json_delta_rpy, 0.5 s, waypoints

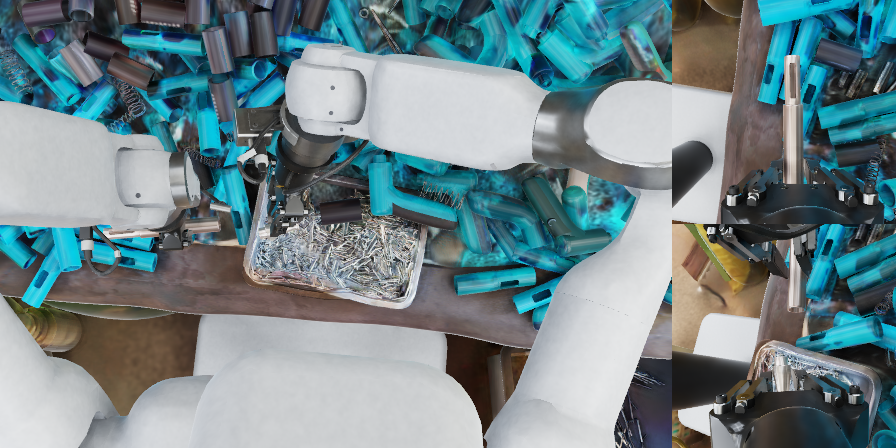R 287 74 99, -43 23 -88, 89 26 -37, 20. L 280 194 97, 1 0 -100, 99 17 1, 21. Camera 115 -30 1260, 16 1 -99, 9 -100 0

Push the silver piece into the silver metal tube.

{"right": {"position": {"x": 10.0, "y": 27.9, "z": 1.4}, "rotation": {"roll": -4.7, "pitch": 0.7, "yaw": -6.2}, "grip": 0.00}, "left": {"grip": 0.00}}
